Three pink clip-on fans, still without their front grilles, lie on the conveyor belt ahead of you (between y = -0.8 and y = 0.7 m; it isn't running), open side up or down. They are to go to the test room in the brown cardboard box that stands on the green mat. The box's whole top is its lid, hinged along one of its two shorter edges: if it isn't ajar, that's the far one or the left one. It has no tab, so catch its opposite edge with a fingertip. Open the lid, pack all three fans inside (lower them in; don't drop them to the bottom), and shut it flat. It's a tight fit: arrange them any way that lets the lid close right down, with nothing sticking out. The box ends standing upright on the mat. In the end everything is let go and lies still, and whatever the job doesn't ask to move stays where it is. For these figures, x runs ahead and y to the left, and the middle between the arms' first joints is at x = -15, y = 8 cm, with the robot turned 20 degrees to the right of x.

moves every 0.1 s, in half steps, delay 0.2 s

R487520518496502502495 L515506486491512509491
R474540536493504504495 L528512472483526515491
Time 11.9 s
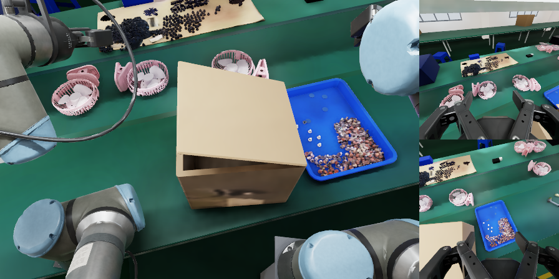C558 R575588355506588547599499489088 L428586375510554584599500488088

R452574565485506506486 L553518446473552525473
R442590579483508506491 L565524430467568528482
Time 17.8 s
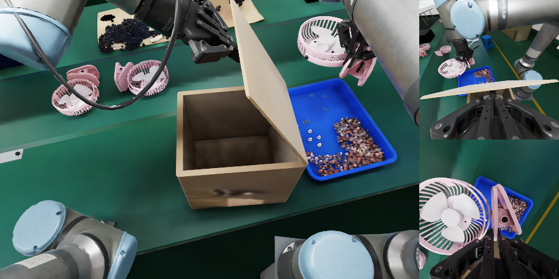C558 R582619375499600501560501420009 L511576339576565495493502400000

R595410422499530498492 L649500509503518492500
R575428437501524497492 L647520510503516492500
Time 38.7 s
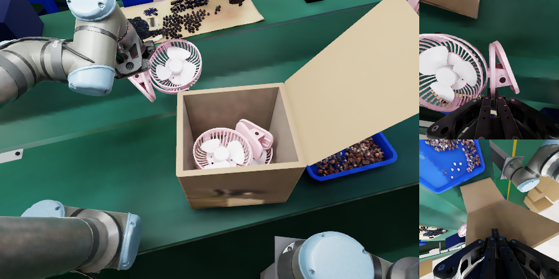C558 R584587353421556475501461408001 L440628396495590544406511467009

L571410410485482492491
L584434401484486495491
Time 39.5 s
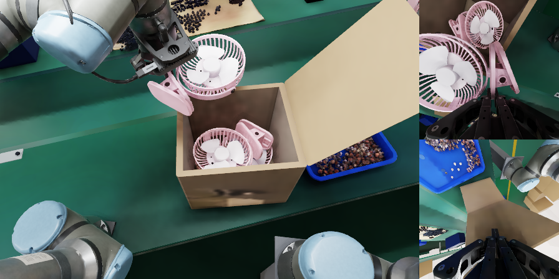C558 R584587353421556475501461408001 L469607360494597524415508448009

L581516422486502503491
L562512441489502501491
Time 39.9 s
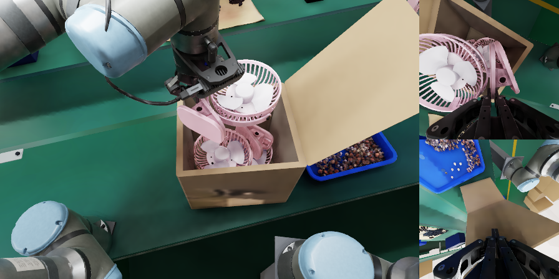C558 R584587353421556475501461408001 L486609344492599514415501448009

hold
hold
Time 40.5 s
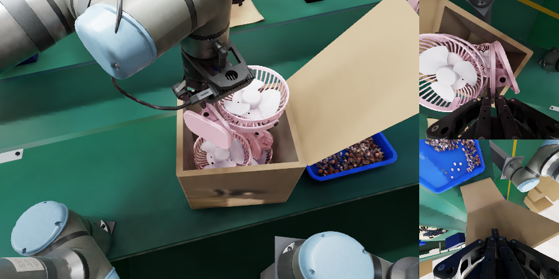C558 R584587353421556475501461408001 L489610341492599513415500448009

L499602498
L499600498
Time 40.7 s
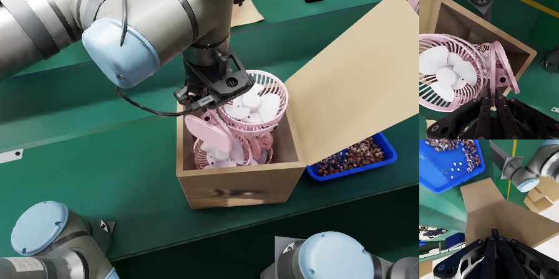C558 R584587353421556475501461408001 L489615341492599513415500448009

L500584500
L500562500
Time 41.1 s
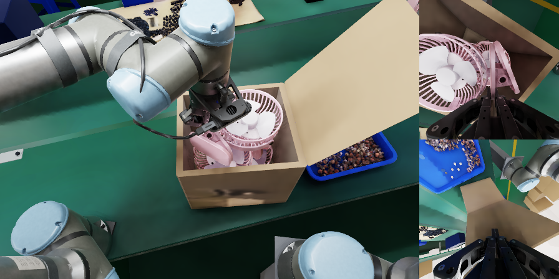C558 R584587353421556475501461408001 L489631341493599513415500448009

L500538500
L499524498500500500514
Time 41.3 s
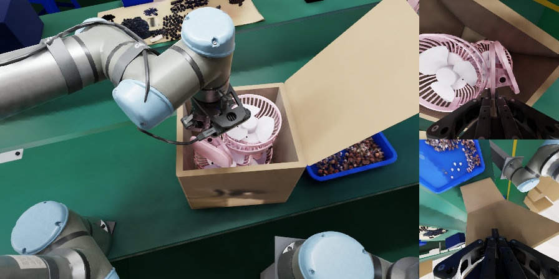C558 R584587353421556475501461408001 L489636341493599513415500448009

L499512498500500500512
L500502500500500500512
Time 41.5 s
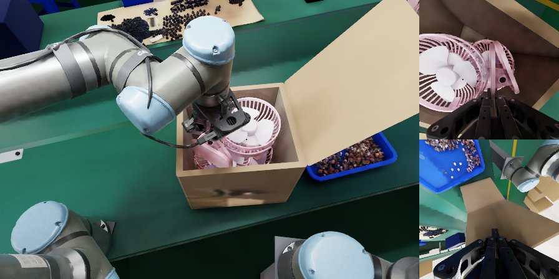C558 R584587353421556475501461408001 L489639341493599513415500448009

hold
hold
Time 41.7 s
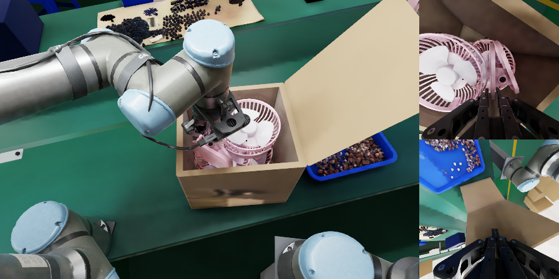C558 R584587353421556475501461408001 L489639341493599513415500448020

hold
hold
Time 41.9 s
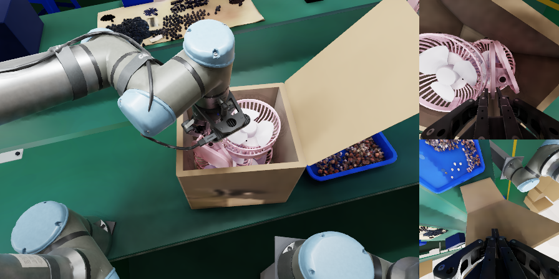C558 R584587353421556475501461408001 L489639341493599513415500448021

R510490511503498501499 L499472498
R522480520505496504499 L499444498
R538454539508492507499 L493398499
R547436548509490509499 L484376499497500499500
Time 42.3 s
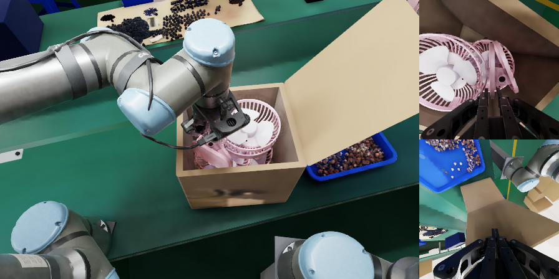C558 R585586354421556475502462408001 L489637341492599513415500448021

R528454542510490506499 L442378492493502495520
R505488527507492505499 L404398484487502493520
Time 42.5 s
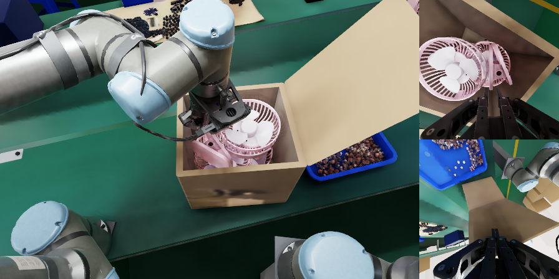C558 R588581357420554474506464407001 L488628341492599512415500448021

R468540499504496503499 L386418480487502493538
R451564483 L397422483490500494525
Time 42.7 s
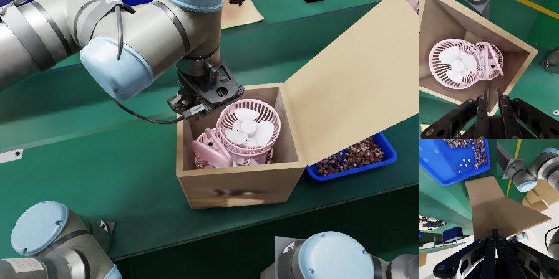C558 R591577361420553473509467406001 L483617340494599510414500449029

R437584469 L410426486492500493538
R437582469 L414430486492498493525
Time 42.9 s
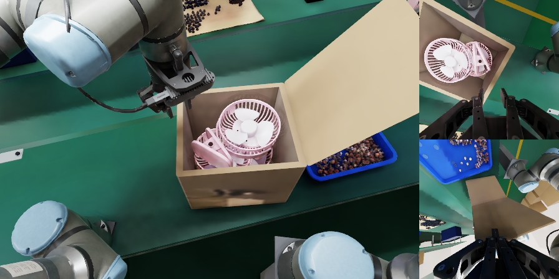C558 R588581361420553473511468406001 L472610338496600506414499449048

R435584470 L433446487493498495527
R435582470 L450460490495498496517
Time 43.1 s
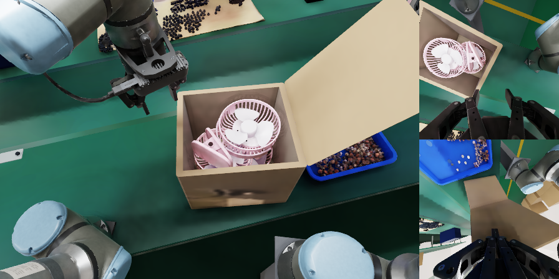C558 R582589358420553473511468406001 L464603337498600503414500449066

R425546476502498499499 L475480495497500499509
R416510480 L490490498
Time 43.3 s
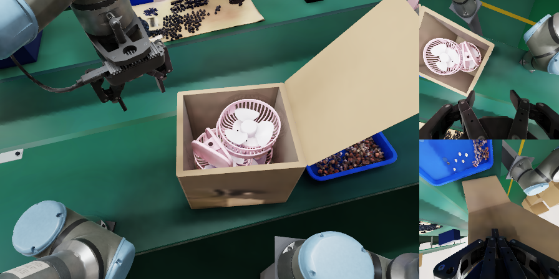C558 R576597355420553473511468406001 L458599336500600501414500448084

R403464487505492497499
R400448489505490497499
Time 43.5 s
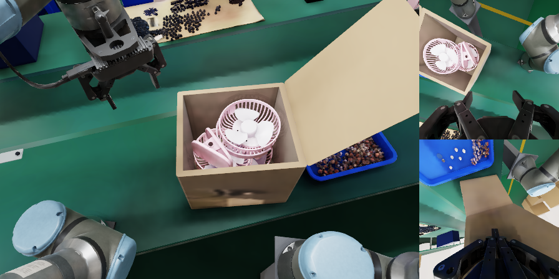C558 R570601353420553472511468406001 L456597335500600500414500448088

R377442489509482495499
R363450487506482495499
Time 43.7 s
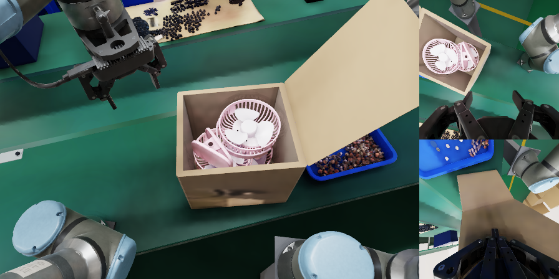C558 R561598352421554471513469406001 L456597335500600500414500448088

R347474486505478493499
R348492488505480493499
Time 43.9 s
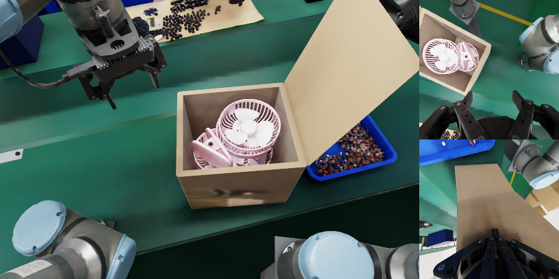C558 R550593351424556468518471406001 L456597335500600500414500448088

R348522488504478494499
R352538488504478494499
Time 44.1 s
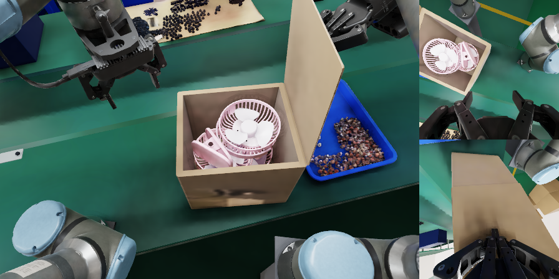C558 R536590350427558464524472407001 L456597335500600500414500448088

R360564486501476493499
R367578487501476493499
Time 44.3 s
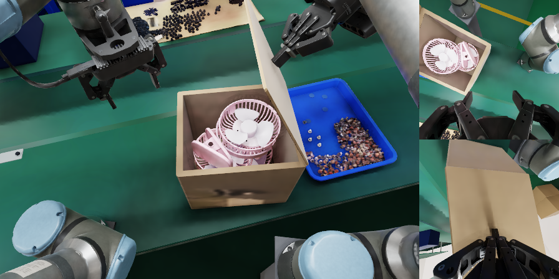C558 R522593349431560460529473408001 L456597335500600500414500448088

R386596489498476492499
R399606491496478493499
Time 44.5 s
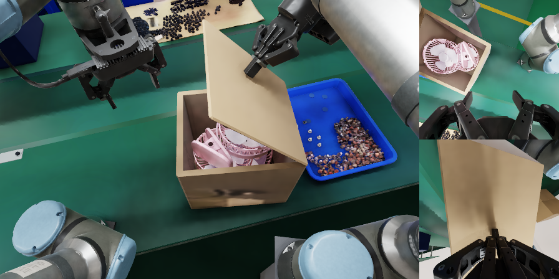C558 R509598348436562455536473411001 L456597335500600500414500448088

R431594493496482493499
R452578493497486495499
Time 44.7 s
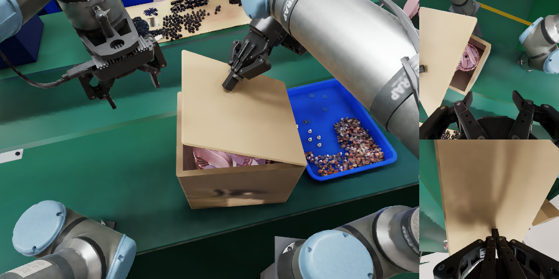C558 R499607347441563450542471414001 L456597335500600500414500448088

R474552498498492496499
R481540498497494499499
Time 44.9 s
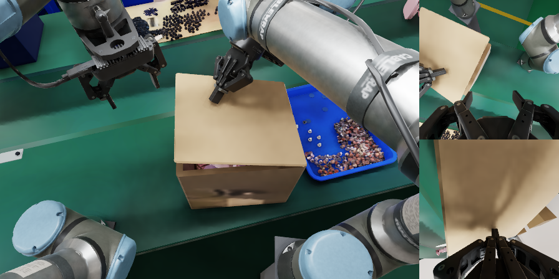C558 R492616346445564446546469417001 L456597335500600500414500448088

R490526498
R492522497500496500499
